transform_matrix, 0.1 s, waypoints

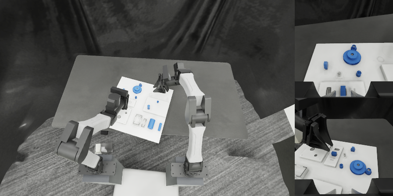R 450 -58 107, -1 92 -39, 100 0 -1, 30. L 389 126 62, 85 -26 -46, -29 -96 0, 30. Camera -92 -14 961, 49 0 -87, 2 -100 1
right matrix: 0.006 1.000 -0.005 0.450 0.392 0.002 0.920 -0.058 0.920 -0.008 -0.392 0.107; gripper: 0.030
left matrix: 0.441 -0.293 0.848 0.389 -0.136 -0.956 -0.259 0.126 0.887 -0.001 -0.462 0.062; gripper: 0.030

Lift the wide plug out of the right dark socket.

right matrix: 0.008 1.000 0.000 0.450 0.398 -0.003 0.917 -0.059 0.917 -0.008 -0.398 0.106; gripper: 0.031
left matrix: 0.440 -0.291 0.850 0.392 -0.131 -0.957 -0.260 0.125 0.888 0.003 -0.459 0.050
